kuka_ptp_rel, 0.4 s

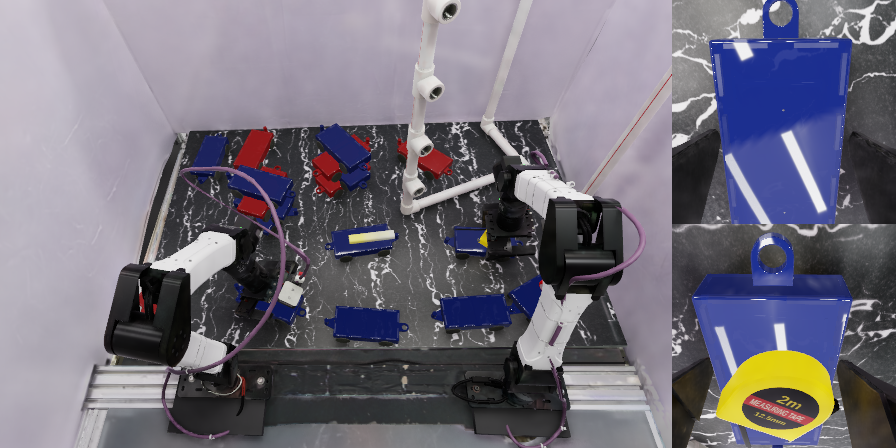R joints -1 110 74 -55 10 93, 345 -303 35, -1 -18 -98, -100 6 0, 89. L joints -9 82 41 -55 29 103, 179 221 34, -17 -47 -87, -94 35 0, 92. Camera -175 15 939, 53 6 -84, 4 -100 -5

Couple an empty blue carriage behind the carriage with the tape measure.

R: GRIP(71.9)
L: PTP_REL {A1 0.06, A2 0.00, A3 0.00, A4 0.00, A5 0.00, A6 0.06}
L: GRIP(91.8)
